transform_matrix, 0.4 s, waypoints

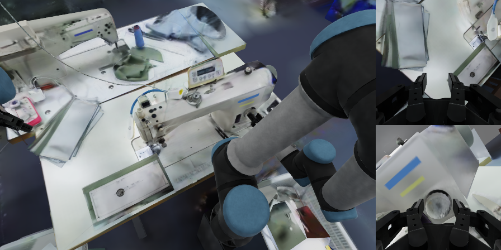R 277 -479 101, 100 1 0, 1 -79 -61, 51. L 482 255 291, 2 -30 -95, -69 -70 20, 38. Camera -28 -13 810, 47 -25 -85, -47 -88 0
right matrix: 0.005 0.008 1.000 0.277 -0.615 -0.789 0.010 -0.479 0.789 -0.615 0.001 0.101; gripper: 0.051
left matrix: 0.726 -0.687 0.022 0.482 -0.651 -0.697 -0.301 0.255 0.223 0.204 -0.953 0.291; gripper: 0.038

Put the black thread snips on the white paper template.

right matrix: 0.029 0.021 0.999 0.237 -0.581 -0.813 0.034 -0.471 0.814 -0.581 -0.011 0.096
left matrix: 0.726 -0.688 0.022 0.482 -0.651 -0.697 -0.301 0.255 0.223 0.204 -0.953 0.290
